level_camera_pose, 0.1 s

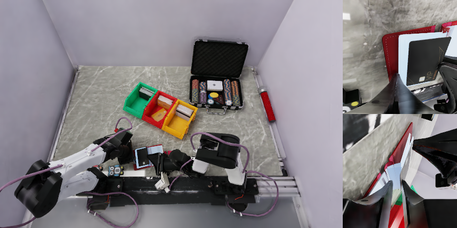R -75 939 307, -90 44 7, -44 -89 -9, 17. L -157 942 299, 29 93 23, 92 -34 20, 0. Camera 960, 2 86 51, 100 -2 0
R481735327410544507456411491017 L461736325529593523592466520000

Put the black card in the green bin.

R480734327410543508457410492016
